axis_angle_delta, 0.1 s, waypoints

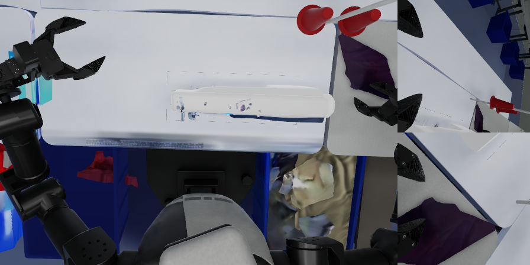R 362 -559 62, 34 30 -89, 67 -74 1, 64. L 518 271 318, 40 -75 -53, -88 -47 0, 91. Camera 446 9 1176, -20 0 -98, 0 -100 0

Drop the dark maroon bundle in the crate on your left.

right position: 0.1 0.1 0.1; rotation: 0.59 0.07 0.80 0.3; gripper: 6.4
left position: 0.0 0.1 0.0; rotation: 0.99 -0.05 -0.16 0.9; gripper: 9.2
